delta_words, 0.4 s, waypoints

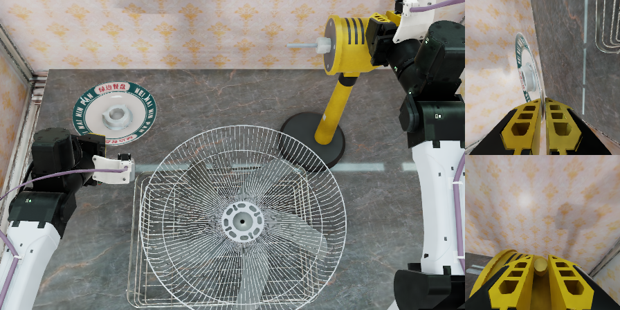R 271 571 555, -18 16 97, 98 0 18, 17. L -267 789 417, 15 58 80, -14 81 -57, 3. Camera 1029, 1 90 44, 100 -1 0

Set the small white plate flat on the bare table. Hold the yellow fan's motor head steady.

R left 3 down 5 away 5 tipnear 1 ccw 8 close 17 L left 48 down 13 away 62 tipaway 2 cw 3 tipright 2 close 3
